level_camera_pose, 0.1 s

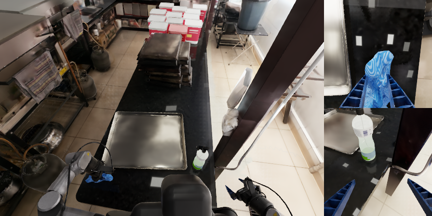R 465 1036 318, -33 57 75, 92 1 39, 101. L -356 1097 382, 32 95 0, -8 3 -100, 33. Camera 1240, 1 74 67, 100 -2 0
R616759329467557575592501539101 L411774345532595500492503400033

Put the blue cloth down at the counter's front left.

L399775336534594498491501400000
